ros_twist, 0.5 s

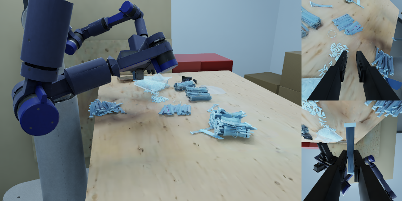R 295 -14 153, 6 88 -48, -100 7 0, 9. L 396 64 123, -4 -64 -76, -92 -28 28, 15. Camera -4 -915 365, 36 87 -33, 93 -38 0

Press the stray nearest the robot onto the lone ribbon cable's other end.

right_twist: {linear: {x: -0.044, y: 0.002, z: -0.035}, angular: {x: -0.35, y: 0.03, z: 0.00}}
right_gripper: {position: 0.003}
left_twist: {linear: {x: 0.008, y: 0.014, z: -0.031}, angular: {x: 0.28, y: 0.08, z: 0.16}}
left_gripper: {position: 0.014}
